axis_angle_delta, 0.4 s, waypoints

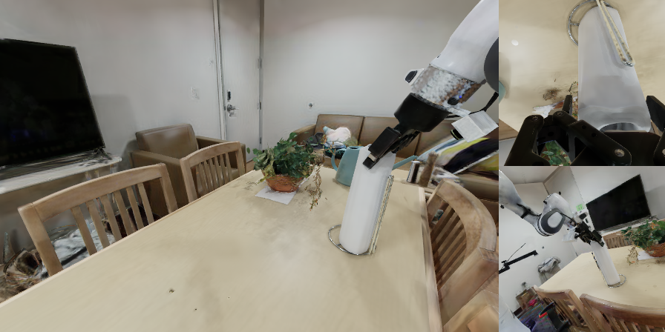R 546 -18 248, 42 -1 -91, 3 100 0, 84. Camera 358 506 424, 75 -55 -36, -60 -80 -1

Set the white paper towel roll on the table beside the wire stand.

position: 0.6 0.0 0.3; rotation: 0.79 -0.57 0.21 0.1
